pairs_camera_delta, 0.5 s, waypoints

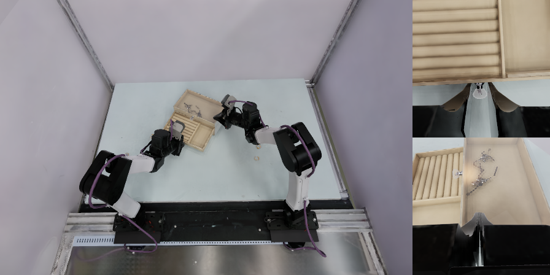R 43 -94 1045, -84 -33 43, 50 -77 40, 0. L -119 26 1066, 44 -38 82, 87 41 -28, 18. Camera 972, -3 -51 -86

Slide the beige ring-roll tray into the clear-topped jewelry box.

R: position x=+1 y=+11 z=+10 rotation rx=-2.8 ry=+0.9 rz=-1.6 | L: position x=+0 y=+2 z=+5 rotation rx=+0.4 ry=-0.4 rz=+0.1 grip=-18
